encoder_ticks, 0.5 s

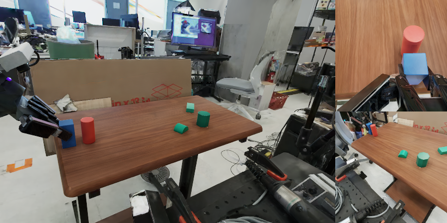R joints 33 60 13 -65 -43 88 -33, 560 306 37, 0 -70 -71, -100 1 0, 29. Camera 115 314 275, 77 -49 -40, -51 -86 8
2422,2736,2201,1305,1561,3052,1675,29

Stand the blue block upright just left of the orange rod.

2418,2723,2200,1280,1563,3062,1679,0
